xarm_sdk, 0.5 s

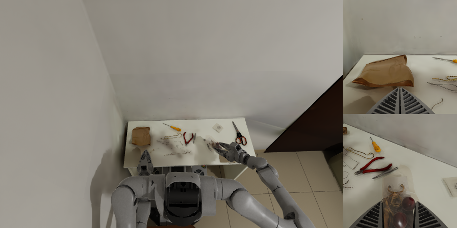R 379 -271 88, 60 53 -60, 67 -74 1, 47. L 335 223 64, 93 9 -34, 9 -100 0, 0. Camera -190 46 1340, 55 1 -83, 3 -100 1
right.set_servo_cartesian([378.8, -271.3, 88.2, 179.1, -53.2, 42.7])
right.set_gripper_position(330)
left.set_servo_cartesian([335.0, 222.7, 64.3, -179.5, -69.9, 4.9])
left.set_gripper_position(0)

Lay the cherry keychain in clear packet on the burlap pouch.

right.set_servo_cartesian([326.1, -379.5, 75.8, 180.2, -50.3, 41.3])
right.set_gripper_position(286)
left.set_servo_cartesian([336.2, 223.4, 64.4, -179.1, -70.1, 4.3])
